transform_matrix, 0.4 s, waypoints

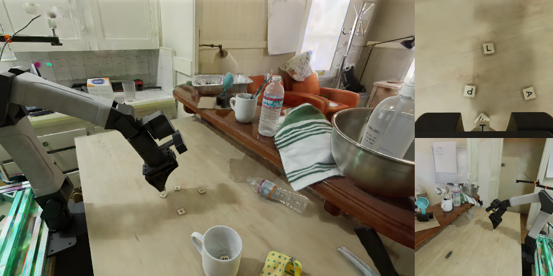R 281 -83 41, 43 -13 -89, -28 -96 0, 15. Camera 125 -590 488, 48 74 -47, 85 -53 3
matrix: 0.856 -0.284 0.431 0.281 -0.254 -0.959 -0.126 -0.083 0.449 -0.002 -0.893 0.041; gripper: 0.015

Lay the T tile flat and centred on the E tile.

matrix: 0.867 -0.283 0.410 0.284 -0.257 -0.959 -0.120 -0.084 0.427 -0.002 -0.904 0.022; gripper: 0.009
